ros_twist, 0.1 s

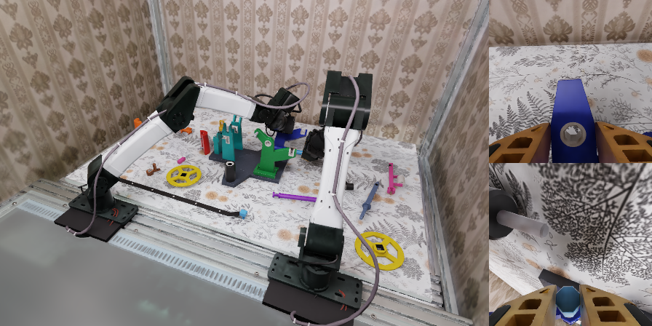R 472 -176 34, 33 50 -80, -92 -3 -40, 16. L 542 -72 97, 87 3 -49, 2 -100 -3, 33. Camera -405 -304 598, 76 31 -58, 38 -92 0

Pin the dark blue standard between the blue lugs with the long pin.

right_twist: {linear: {x: 0.000, y: 0.000, z: 0.000}, angular: {x: 0.00, y: 0.00, z: 0.00}}
right_gripper: {position: 0.000}
left_twist: {linear: {x: 0.000, y: 0.000, z: 0.000}, angular: {x: 0.00, y: 0.00, z: 0.00}}
left_gripper: {position: 0.030}
